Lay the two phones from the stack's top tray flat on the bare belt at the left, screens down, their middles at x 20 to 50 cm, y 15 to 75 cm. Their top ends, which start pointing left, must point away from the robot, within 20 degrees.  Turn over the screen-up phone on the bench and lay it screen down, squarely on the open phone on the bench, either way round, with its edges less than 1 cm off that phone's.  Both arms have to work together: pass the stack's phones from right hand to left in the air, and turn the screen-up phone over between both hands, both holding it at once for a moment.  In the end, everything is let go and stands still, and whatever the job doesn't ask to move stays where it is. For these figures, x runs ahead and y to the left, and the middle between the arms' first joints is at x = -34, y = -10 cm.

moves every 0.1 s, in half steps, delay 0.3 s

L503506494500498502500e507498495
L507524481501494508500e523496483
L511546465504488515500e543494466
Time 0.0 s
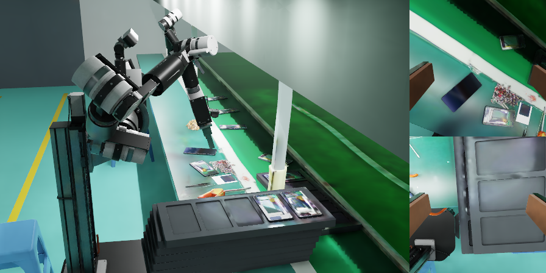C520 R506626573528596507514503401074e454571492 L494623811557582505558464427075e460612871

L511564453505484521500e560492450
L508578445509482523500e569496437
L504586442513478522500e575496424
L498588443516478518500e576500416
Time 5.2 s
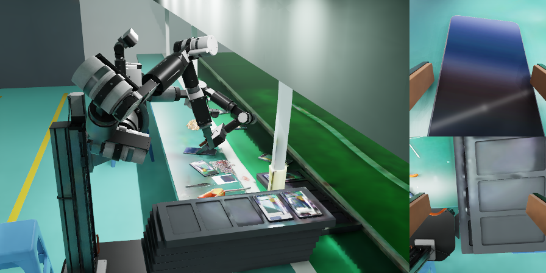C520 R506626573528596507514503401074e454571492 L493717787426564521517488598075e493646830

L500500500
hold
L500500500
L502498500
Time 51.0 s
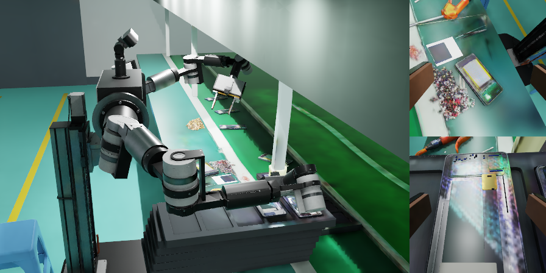C520 R552671568480564574597506522074e488630488 L520653749467571438406476523075e482614850

hold
R500504500
R500506500
R500506500
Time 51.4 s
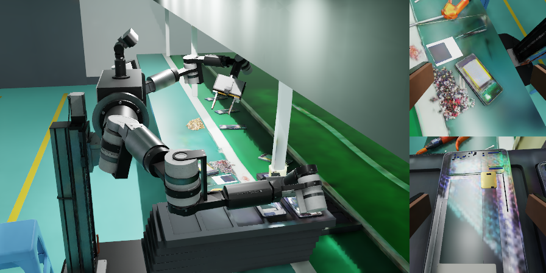C520 R553671568479565574597507522074e488630489 L520653749467571438406476523075e482614850

R500504500
R500504500
hold
hold
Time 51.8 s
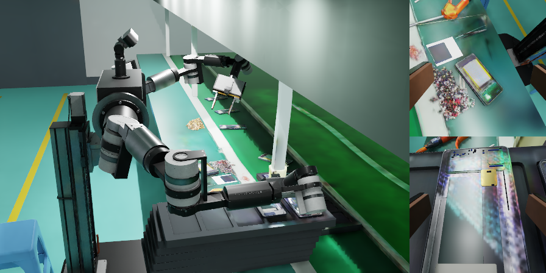C520 R553672568479565574597507522074e488630489 L520653749467571438406476523075e482614850

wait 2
R500504500
R500506500502498502500
R502504502
R502502502
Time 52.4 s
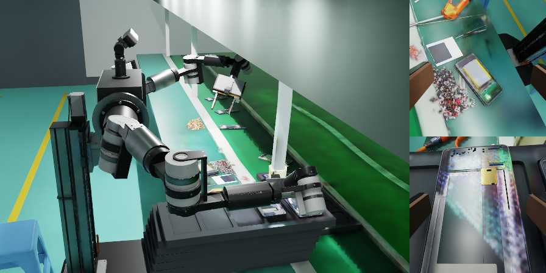C520 R553673568479565574597507522074e489631489 L520653749467571438406476523075e482614850

R500502500
R498504500
R496502499
R496500499
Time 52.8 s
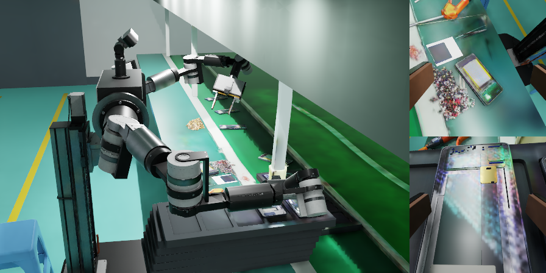C520 R553674568478564574597507523074e489631489 L520653749467571438406476523075e482614850

hold
R496500499
R494500499
hold
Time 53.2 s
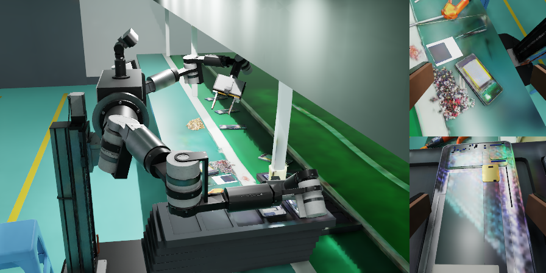C520 R552674568478564574597507522074e489631489 L520653749467571438406476523075e482614850

hold
R496500499500500498500
R496502499
R496502499500500498500
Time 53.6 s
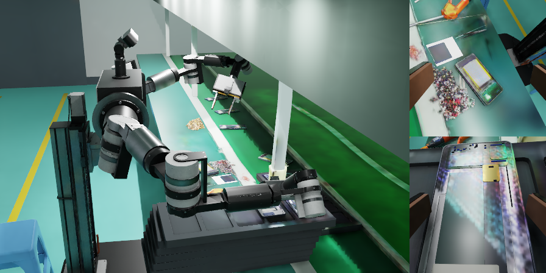C520 R552674568478564574597507522074e488631488 L520653749467571438406476523075e482614850

hold
hold
hold
hold
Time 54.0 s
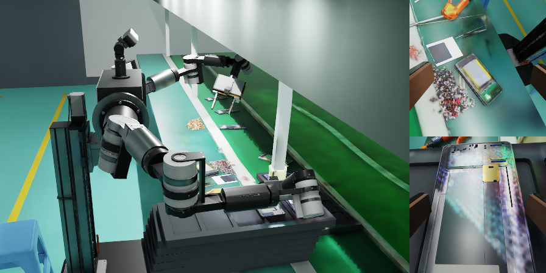C520 R551674568479564574597506522074e487631488 L520653749467571438406476523075e482614850

R500498500
R500494500
R500496500
hold
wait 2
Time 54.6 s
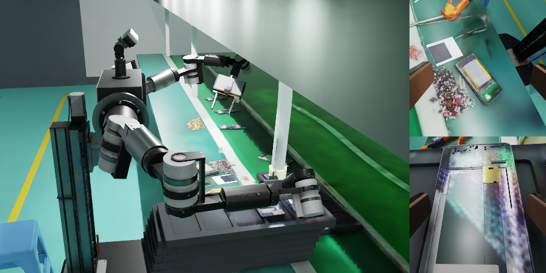C520 R551673568479564574597506523074e487630488 L520653749467571438406476523075e482614850

R500498500
hold
R498498500
R494498499
R496500499
R498500500
R496500499
hold
R496500497
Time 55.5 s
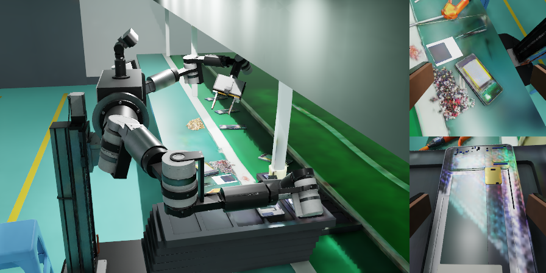C520 R550673568479564574597506522074e486630487 L520653749467571438406476523075e482614850

R496500499
hold
hold
hold
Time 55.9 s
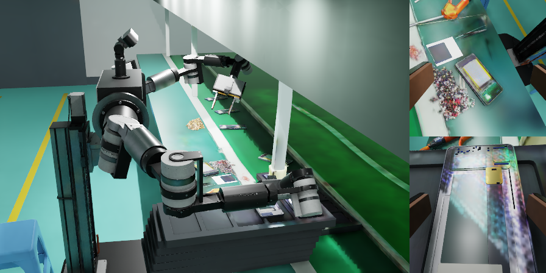C520 R550673568479564574597506522074e486630487 L520653749467571438406476523075e482614850

hold
R498500500
R498502500500500498500
R498502500501500494500
R498502498501500494500
R498504498501500494500
R498504500501500494500
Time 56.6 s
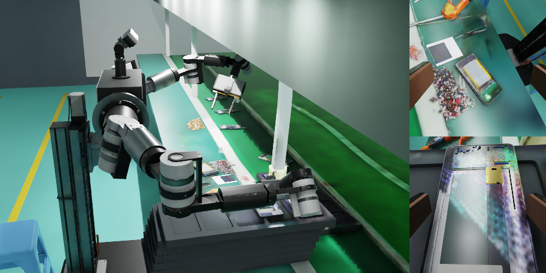C520 R549673568480564574597504522074e485630486 L520653749467571438406476523075e482614850

R498502500503500496500
R498502500503500496500
R498504500
hold
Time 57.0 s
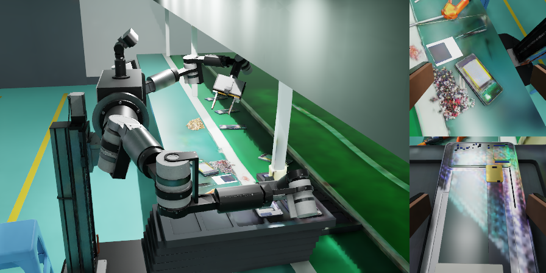C520 R549674567483564575597500522074e483630485 L520653749467571438406476523075e482614850

hold
hold
hold
hold
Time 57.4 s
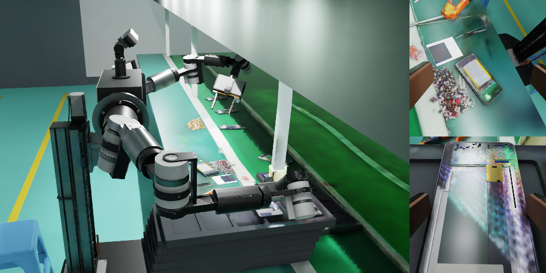C520 R549674567483564575598499522074e482630485 L520653749467571438406476523075e482614850

R500502500500500500484
R500502500500500500484
R500500500498500498486
R500500500498500498486
R500502500500500500486
hold
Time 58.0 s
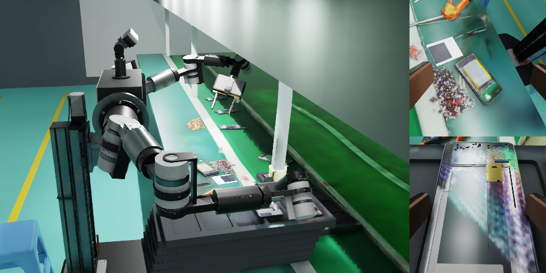C520 R549674567484564575598499522073e482630485 L520653749467571438406476523075e482614850

hold
hold
hold
R500490500
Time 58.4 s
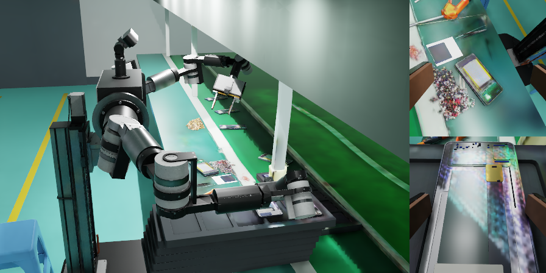C520 R549674567484564575598499522073e482630485 L520653749467571438406476523075e482614850

R500480500
R491464505
R482452510
R475444509
R468440510
R481466505
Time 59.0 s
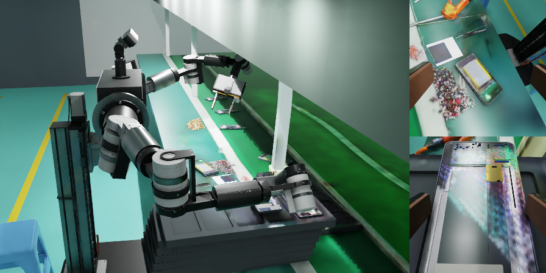C520 R547667568483564575598500522073e481628484 L520653749467571438406476523075e482614850

R496492499
hold
hold
R503506519496500497490e509500505
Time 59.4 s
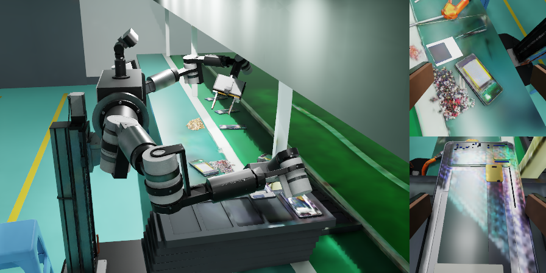C520 R543660569483564575598499522073e479626483 L520653749467571438406476523075e482614850

R507522568488496496490e538496519
R505536626477492493490e571486542
R497542667470490482490e594470562
R482538687470486472490e602452579
R464528685471484464490e600432593
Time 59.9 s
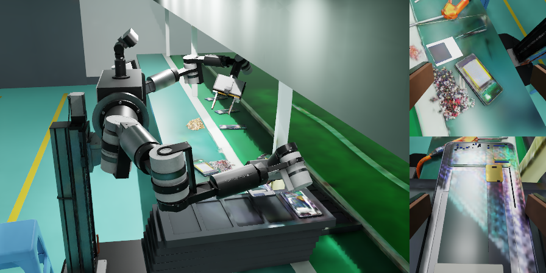C520 R544665584484572568597499524073e487623489 L520653749467571438406476523075e482614850

R450518669478482458490e587420599
R442512639485480460490e566418592
R446510597492482469490e542428575
R462506553497488481490e522454545
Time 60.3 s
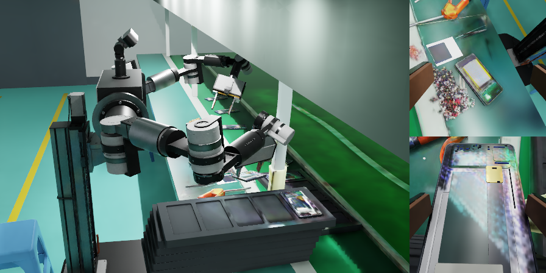C520 R538672623499586551592480535073e506612505 L520653749467571438406476523075e482614850

R485502518499496494490e507482519
R497500504
hold
hold
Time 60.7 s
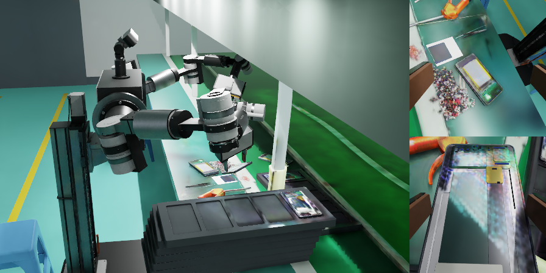C520 R530673636508587548584468543073e513601517 L520653749467571438406476523075e482614850

hold
R500498502e502500502
R503500506500504500490e505502507
R509502511502508502490e509504511
R512500518504512503490e512506514
R517500525504516503490e516510518
R520500531505520505490e519512525
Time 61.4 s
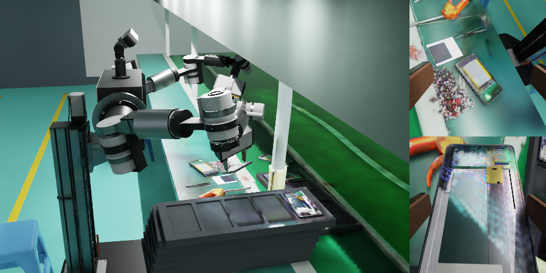C520 R531673638509587548586469540073e514602519 L520653749467571438406476523075e482614850

R521500535507524507490e520514527
R523500540507524507490e522516529
R524500544509526507490e524518532
R526498548511530508490e524522534
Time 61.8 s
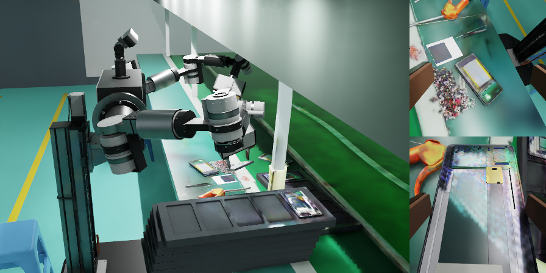C520 R536673644514586550592471525073e518604523 L520653749467571438406476523075e482614850

R525496552513532510490e523524536
R524494556517532510490e523524536
R524494558519532511490e521526537
R522492560518532513490e521528539
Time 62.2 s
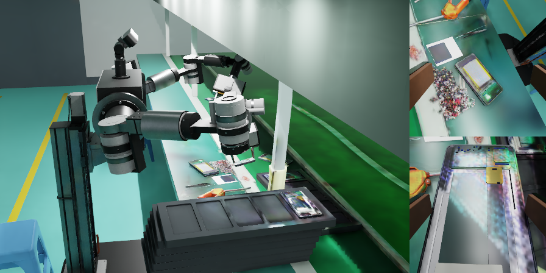C520 R541672654520583553597476500073e523608530 L520653749467571438406476523075e482614850

R520490561520532515490e520530541
R520488561522532517490e518532541
R520488559522532517490e517532541
R518486559522530515490e515530540
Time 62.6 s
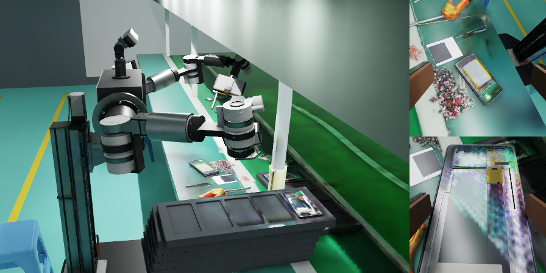C520 R547671667527576559595488473073e527614538 L520653749467571438406476523075e482614850

R514486557522528517490e513530538
R513486552524526517490e511530536
R513484550522524517490e509528534
R512486546520522517490e509526534
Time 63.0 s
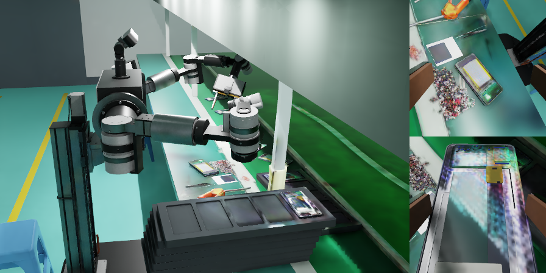C520 R551667679532570564586506450073e530620547 L520653749467571438406476523075e482614850

R508486542520522515490e506524529
R507488535516518512490e505520525
R506490529514514512490e503518521
R505490523513512510490e502514516
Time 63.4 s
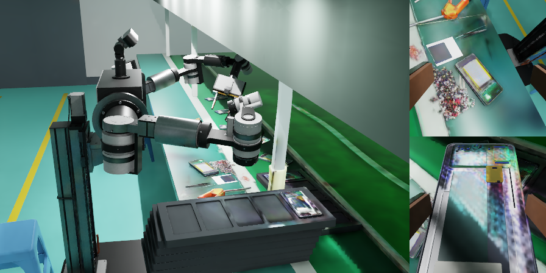C520 R554664689536563569574526438073e532626553 L520653749467571438406476523075e482614850

R504494517509508507490e502510512
R501496510503504505490e501506508
Re501502504
hold
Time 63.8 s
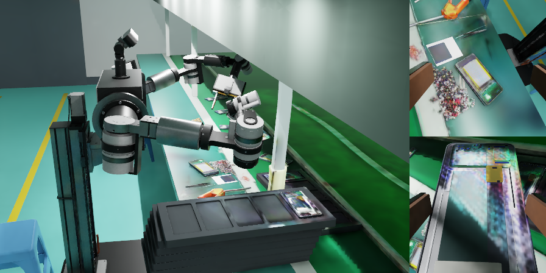C520 R555662694537559571566537435073e533629557 L520653749467571438406476523075e482614850

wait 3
L498504498498502498500e502504500
L495512493499510492500e505510497
L489522490501522482500e509518491
L486530484500532472500e512526488
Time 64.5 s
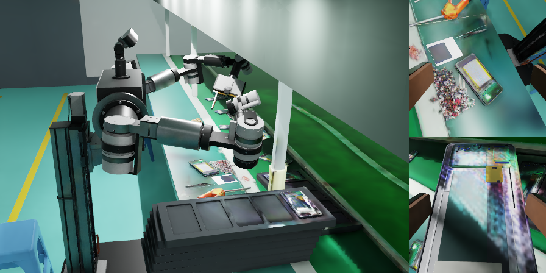C520 R555662695537560571565538434073e533629558 L520654748467571438406476523075e483615849

L487536480497538465500e514534486
L489538478496544459500e517542482
L491540475495550453500e517548478
L498538469495554449500e518554474
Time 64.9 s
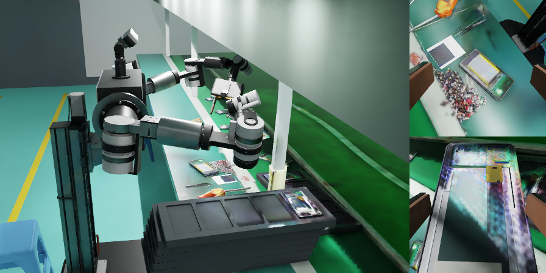C520 R555662695537560571565538434073e533629558 L518660746469577445410496544075e485620847

L507534467494556445500e518558470
L515526464492556442500e514564470
L523518465492554440500e512566469
L531508464492552438500e508568469
